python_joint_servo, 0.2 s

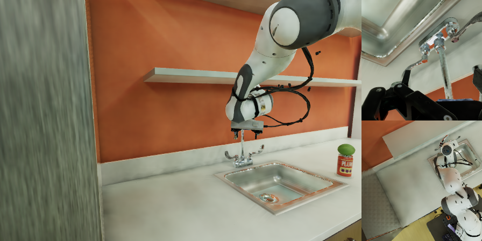R joints 31 36 -47 -111 13 163 30, 710 -201 184, 38 -39 -84, 73 68 1, 83. Camera -12 489 396, 91 -40 -12, -40 -92 -2
arm.servo_j([0.543, 0.632, -0.820, -1.929, 0.219, 2.849, 0.526])
arm.gripper.move(0.083)

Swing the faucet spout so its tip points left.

arm.servo_j([0.621, 0.593, -0.905, -1.964, 0.186, 2.810, 0.559])
arm.gripper.move(0.084)
